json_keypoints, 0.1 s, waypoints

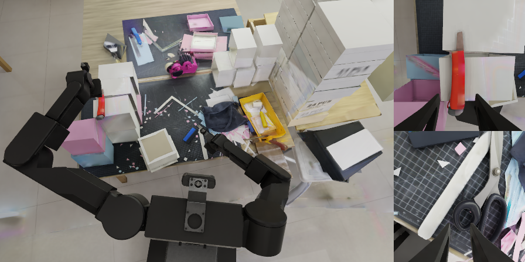R 452 -45 48, 25 20 -95, 77 -64 7, 25. L 475 481 413, 25 8 -96, 29 -96 0, 44. Camera -84 -2 1266, 45 3 -89, 10 -99 2
{"right": {"points": [421.7, -69.5, 161.6, 434.6, -30.8, 46.6, 469.1, -59.5, 49.6]}, "left": {"points": [444.5, 471.9, 528.9, 484.3, 450.5, 413.2, 465.9, 512.3, 413.4]}}

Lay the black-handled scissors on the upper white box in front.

{"right": {"points": [421.7, -67.4, 159.3, 432.3, -28.3, 44.1, 467.9, -57.4, 46.7]}, "left": {"points": [444.5, 472.2, 529.0, 484.5, 450.2, 413.2, 465.6, 513.4, 413.5]}}
